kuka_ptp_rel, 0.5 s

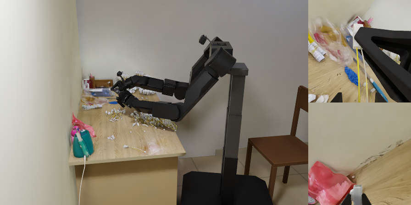R joints -37 1 7 -65 -47 -1 35, 672 -88 188, 84 47 -25, 21 -72 -66, 9. L joints 38 2 -25 51 57 -21 -17, 623 -66 154, 67 -74 -3, -53 -52 67, 29. Camera 123 1777 798, 13 -93 -34, -99 -14 0

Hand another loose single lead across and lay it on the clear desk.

R: PTP_REL {A1 -0.03, A2 0.07, A3 0.28, A4 0.09, A5 0.13, A6 -0.14, A7 -0.26}
R: GRIP(0.0)
L: PTP_REL {A1 0.34, A2 -0.46, A3 -1.61, A4 0.01, A5 1.18, A6 0.42, A7 0.83}
L: GRIP(0.0)
